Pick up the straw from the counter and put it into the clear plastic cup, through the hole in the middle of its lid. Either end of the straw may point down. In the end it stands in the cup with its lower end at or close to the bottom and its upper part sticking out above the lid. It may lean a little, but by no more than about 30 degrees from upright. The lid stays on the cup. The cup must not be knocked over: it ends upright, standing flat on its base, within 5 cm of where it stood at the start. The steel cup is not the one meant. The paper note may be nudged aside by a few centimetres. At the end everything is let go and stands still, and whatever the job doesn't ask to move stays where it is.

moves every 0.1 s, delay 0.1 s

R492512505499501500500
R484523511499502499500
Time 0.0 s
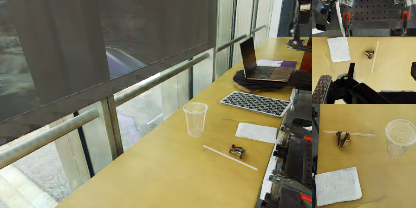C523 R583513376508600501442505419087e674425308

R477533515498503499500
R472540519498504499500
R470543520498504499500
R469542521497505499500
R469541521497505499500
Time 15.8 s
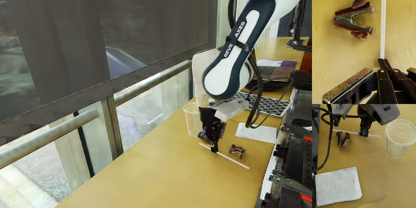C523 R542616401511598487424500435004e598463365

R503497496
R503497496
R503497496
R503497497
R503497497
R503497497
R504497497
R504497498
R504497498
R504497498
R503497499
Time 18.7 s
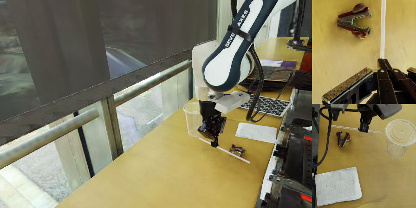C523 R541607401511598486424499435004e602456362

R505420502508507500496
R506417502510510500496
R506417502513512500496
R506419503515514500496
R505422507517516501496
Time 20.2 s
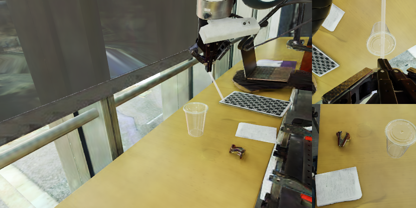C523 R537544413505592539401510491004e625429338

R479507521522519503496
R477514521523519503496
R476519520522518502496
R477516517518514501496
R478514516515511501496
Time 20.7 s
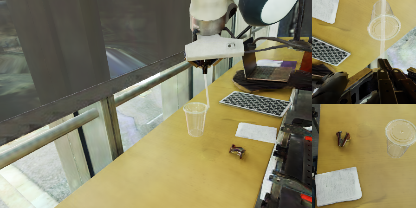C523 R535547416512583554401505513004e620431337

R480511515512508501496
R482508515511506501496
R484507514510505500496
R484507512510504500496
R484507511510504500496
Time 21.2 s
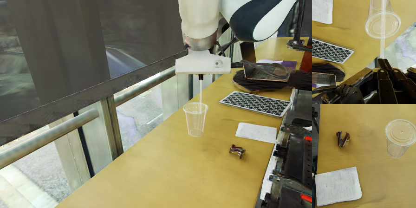C523 R532552418516579560403502523004e612435337

R483507510510503500496
R484505510509502500496
R485503510508501499496
R486500509507500499496
R487498509506500499496
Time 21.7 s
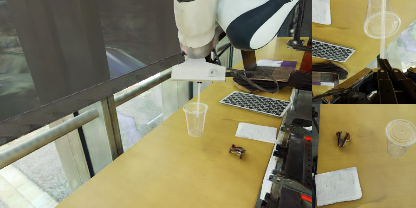C523 R532555419518576562404501527004e609437337

R487497508506500499496
R487497508505500499496
R488499506505500500496
R491501504503499500496
R496502503
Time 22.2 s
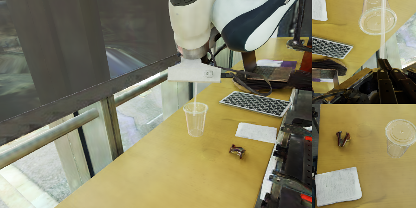C523 R528554421518573566404500527004e607439337

hold
hold
R502498500
R501498498
R501499498
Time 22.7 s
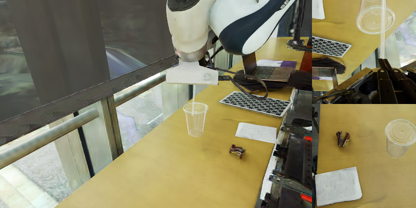C523 R528555422518572566404500527004e605440337

R501499498
R501499498
R501499498
R501499498
R501499498
R501499498
R502500498
R502501498
R502502497
R502502498
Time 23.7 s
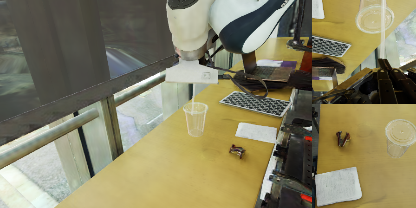C523 R528554422518573566404499527004e606440337

R501501498
hold
hold
hold
hold
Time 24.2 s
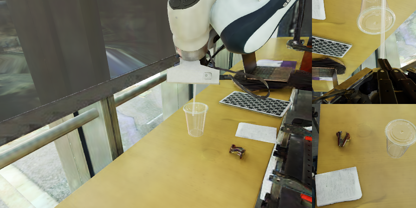C523 R528554421518573566404500527004e606439337

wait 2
R503498514504500498496
R506495527509500497496
R509493538515501495496
R509493541518502495496
R506496533516503496496
R502497527518503495496
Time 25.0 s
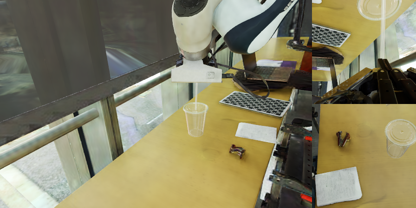C523 R532552431519564574403501525004e605440337

R498494524521503495496
R494494518519502496496
R491495513521502495496
R490494511523502495496
R489495506526502494496
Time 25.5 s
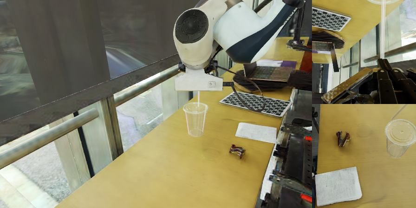C523 R534552435523550584403502525004e600444336

R487497502527502494496
R487497501522501496496
R486498501519501497496
R487498503516501498496
R488497504515501499496
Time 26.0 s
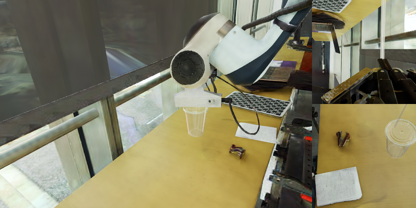C523 R533554433526531591404504526004e593451331

R488498503514500499496
R488498502514500499496
R489496502512500500496
R489494503510500500496
R490494504508500501496
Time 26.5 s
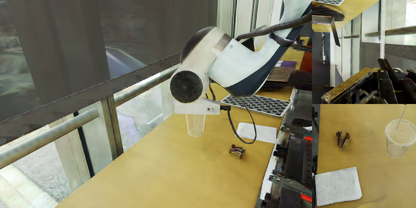C523 R533555433527524593404504527004e589455329

R490494504507500501496
R491494504507500501496
R491495503506500500496
R493497501505500500496
R496498500
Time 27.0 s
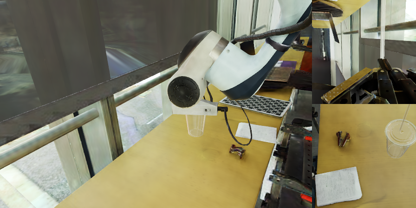C523 R531554434526519595404501527004e588457328

hold
R501499501
R502499501
R503499500
R502500499
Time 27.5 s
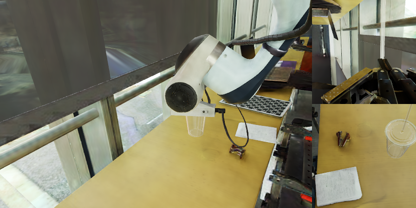C523 R530554434526517595404501527004e586459327

R502500499
R502500499
R502500499
R502500499
R502500499
R502500499
R502500499
R502500499
R502501499
R502502499
R502502499
R501502499
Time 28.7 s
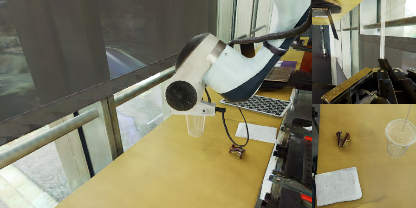C523 R530553434526518595404501527004e587458328

hold
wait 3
R499504501
R499506502
R498508503
R498510503
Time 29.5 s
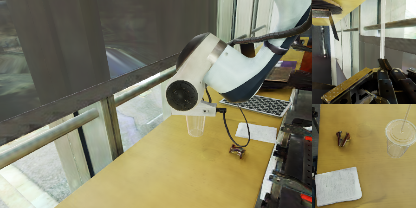C523 R531554434527518595404501527004e587458328

R497512503
R497514502
R497513502
R496511503
R496509503
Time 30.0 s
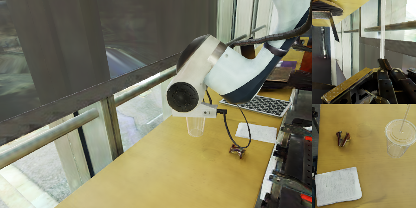C523 R531556434527519594404502527004e587458328

R496508503
R495507503
R495507503
R495506503
R495504503
R496502503
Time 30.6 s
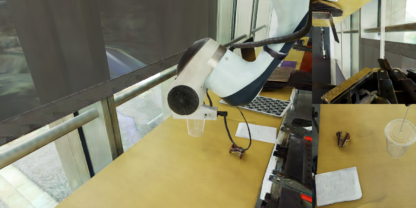C523 R531558434527519595404502527004e586459328

R497500503
R499498502
R500498501
hold
hold
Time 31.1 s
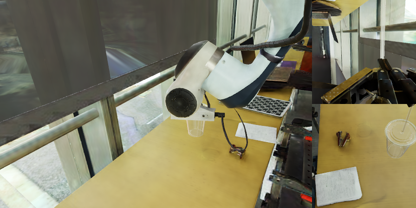C523 R530558435526518595404501527004e585461328

hold
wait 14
R501514500
R501529501
R500529501
R499538502
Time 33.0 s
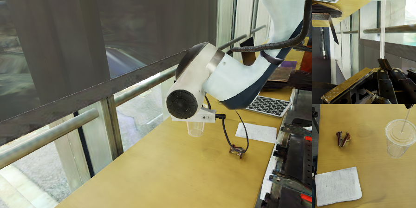C523 R531562434527519595404502527004e584463328

R497540502
R494540503
R492536504
R492532505
R492529506
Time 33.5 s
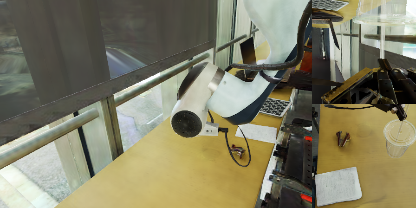C523 R532573433526518595404503526004e580469328

R492525506
R493523506
R493521506
R494518505
R494518505
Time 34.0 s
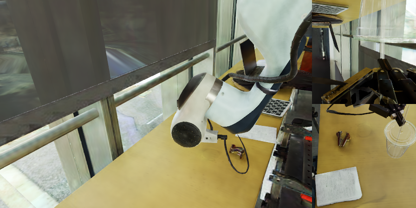C523 R532578433526517595403503526004e579474328

R494518505e494518503
R495518505e494518503
R494515505
R494511505
R494508505
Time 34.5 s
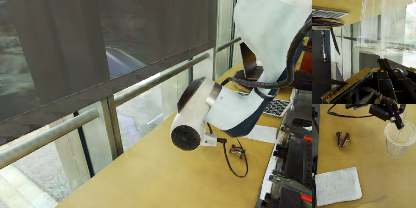C523 R532581434527519595404502527004e578476328

R494507504
R494506504
R494506504
R495506504
R497505503
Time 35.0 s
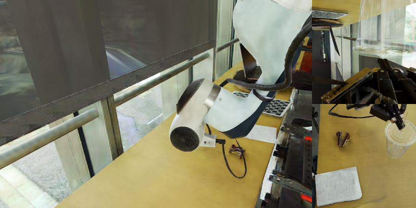C523 R531582434526518595404502527004e577478328

R498504503
R500502502
hold
R501498501
hold
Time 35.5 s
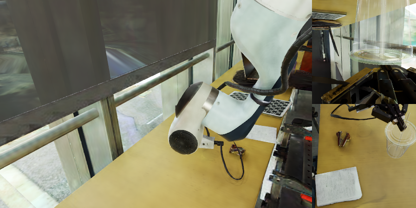C523 R530583435526518595404501527004e577480329

hold
R501499498
R501499498
R501499498
R501499498
R501499498
R501499498
R501499498
R501499499
R501499499
R502499500
R502499500
R503499500
R502499500
R502499499
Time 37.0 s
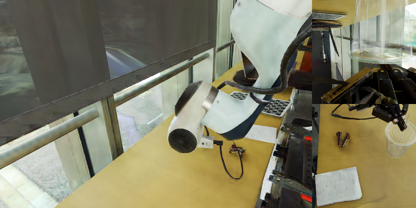C523 R530583435526518595404501527004e577479329

hold
hold
hold
hold
hold
R499500500500500500529
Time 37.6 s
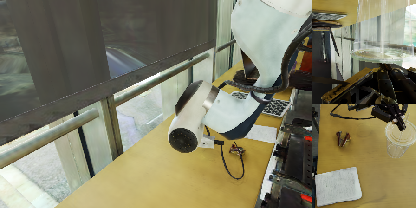C523 R531583434527519595404501527004e577479329

R499500500500500500529
R499500500500500500527
R500500500500500500517
R500500501500500500508
hold
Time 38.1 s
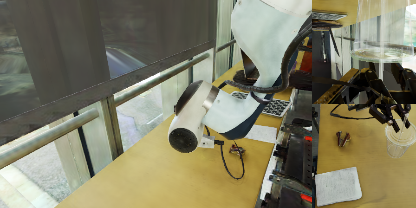C523 R531583434527519595404501527033e577479329

hold
hold
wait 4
R498497495500500500511
R496495490500500500511
R493490477500500500517
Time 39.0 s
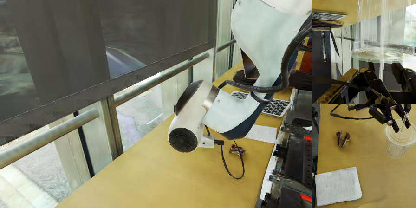C523 R530583434527519595404501527044e577478328

R491485467501500500509
R492483462501501500507
R494483462
R497485467
R500488473
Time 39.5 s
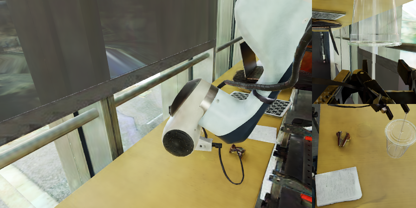C523 R525578424526520595403501526053e578475325

R502490479
R503492483
R503493485e501497484
R503494486e501498484
R503493486
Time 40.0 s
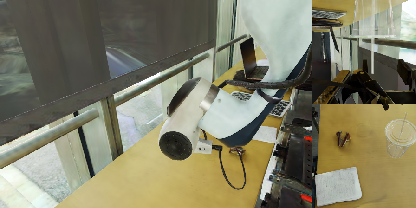C523 R524576418526520594404501527053e579473322

R502493487
R502492488
R503493492
R504494494
R505495496
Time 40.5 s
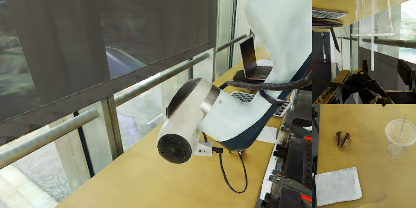C523 R524576415526520594404501526053e579472320

R505495497
R504495497
R503495497
R502497497
R501499498
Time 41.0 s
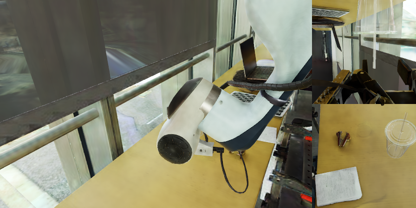C523 R525575415527519594404501527053e579472319

hold
hold
R500501502
hold
hold
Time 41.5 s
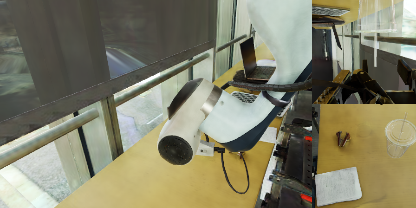C523 R525574414527518594404501527053e579472318

hold
hold
hold
hold
hold
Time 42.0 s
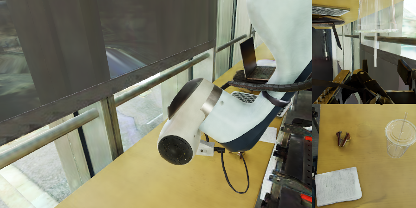C523 R525574414527518594404501527053e579472318

hold
hold
hold
hold
hold
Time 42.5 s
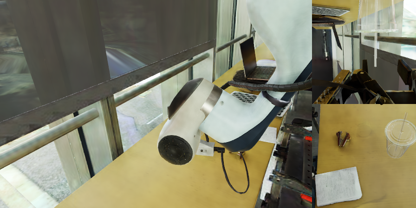C523 R525574414527518594404501527053e579472318

hold
hold
hold
hold
R498501500
R498501500
done
